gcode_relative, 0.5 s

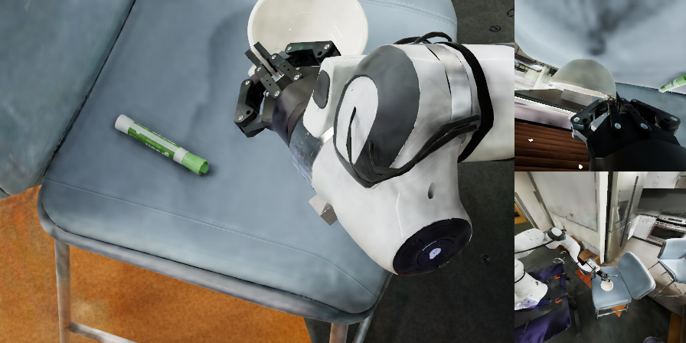R 615 -84 85, 45 -79 -42, 73 60 -34, 8. Camera 580 433 823, 3 -45 -89, -100 -8 0

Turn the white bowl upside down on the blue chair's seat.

G91 G1 X-11.0 Y-14.0 Z4.7 A-5.8 B0.6 C2.9 S0.0
